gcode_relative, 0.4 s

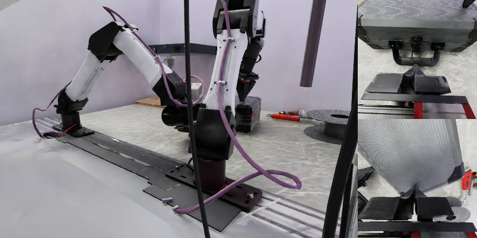R 424 -155 116, 9 38 -92, 96 -28 -2, 0. L 258 -77 24, 94 22 -25, 24 -97 2, 0. Camera -373 -551 264, 73 64 -26, 66 -75 -1

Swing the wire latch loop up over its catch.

T1 G91 G1 X0.0 Y0.4 Z1.0 A0.0 B0.0 C0.0 S0.5
T2 G91 G1 X6.6 Y1.3 Z17.2
